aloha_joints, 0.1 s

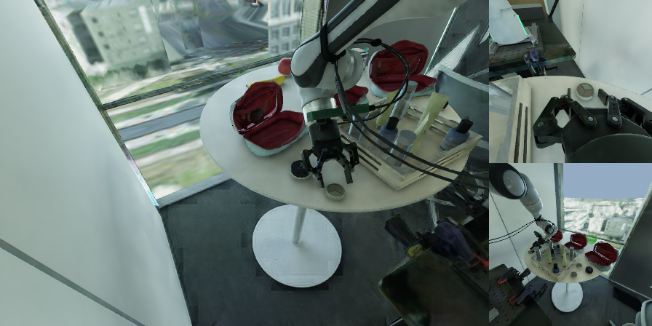R joints 0 49 15 -97 16 96 28, 414 214 23, -78 25 -57, 32 95 -2, 69. Camera 146 562 500, 67 -26 -70, -43 -90 -8
[0.005, 0.855, 0.261, -1.687, 0.276, 1.673, 0.484, 0.78]

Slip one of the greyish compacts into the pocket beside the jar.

[-0.002, 0.837, 0.271, -1.725, 0.293, 1.697, 0.471, 0.77]
